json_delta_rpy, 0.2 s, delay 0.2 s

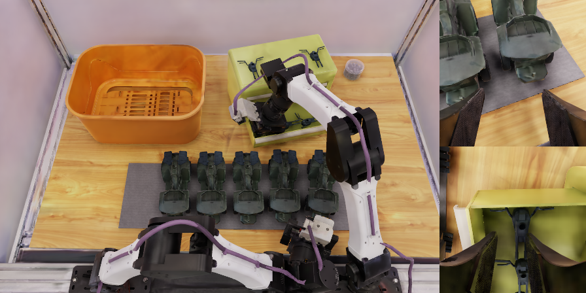R 416 -98 60, -3 39 -92, 97 22 6, 30. L 122 -189 69, 91 -35 -22, -36 -93 -1, 64. Camera -183 21 969, 51 2 -86, 1 -100 -1

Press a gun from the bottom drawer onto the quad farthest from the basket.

{"right": {"position": {"x": 3.9, "y": 1.9, "z": 0.5}, "grip": 0.35}, "left": {"grip": 0.76}}
